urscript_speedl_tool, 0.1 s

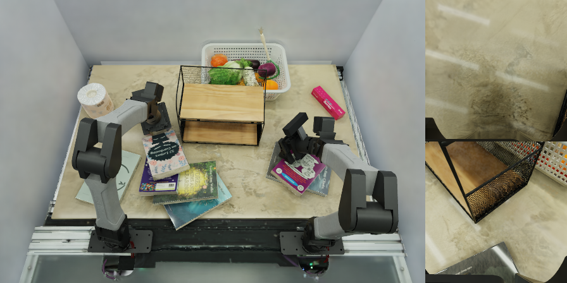R 270 913 469, -50 70 51, 71 -1 70, 60. L -205 933 560, -5 92 39, 96 -7 28, 54. Camera 959, 0 87 49, 100 0 0

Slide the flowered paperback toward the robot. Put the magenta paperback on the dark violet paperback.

speedl(in_tool([-0.083, 0.044, -0.086, -0.32, 0.02, 0.32]), a=5) # right
rq_move(50) # right
speedl(in_tool([-0.097, 0.009, -0.082, 0.00, 0.01, -0.03]), a=5) # left
rq_move(67) # left
